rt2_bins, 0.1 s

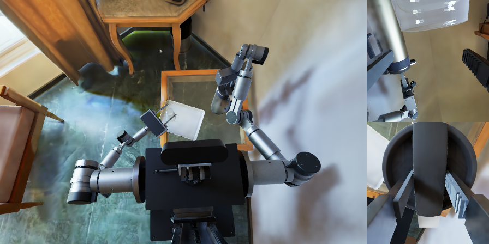R 468 -232 313, 1 0 -100, 29 -96 0, 32. L 409 90 156, 62 -79 -1, 78 61 16, 74. Camera -26 19 1281, 30 0 -95, -5 -100 -2

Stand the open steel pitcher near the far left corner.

0 128 128 128 128 128 128 255 125 115 140 157 99 120 73
